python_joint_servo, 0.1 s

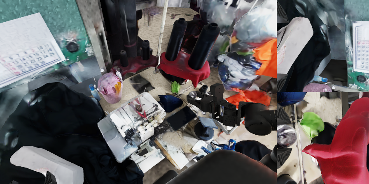R joints 114 -69 -63 -136 -76 -15 -32, 349 -429 41, 83 -10 -54, -12 -99 0, 48. L joints 25 11 49 -161 29 62 -35, 365 327 190, 92 -27 -29, -28 -96 -1, 94. Camera 165 53 699, 47 -30 -83, -53 -85 0
right.servo_j([1.983, -1.212, -1.105, -2.378, -1.330, -0.268, -0.559])
right.gripper.move(0.048)
left.servo_j([0.440, 0.188, 0.847, -2.809, 0.513, 1.081, -0.609])
left.gripper.move(0.094)

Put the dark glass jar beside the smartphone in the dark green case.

right.servo_j([1.985, -1.243, -1.075, -2.350, -1.318, -0.297, -0.567])
right.gripper.move(0.041)
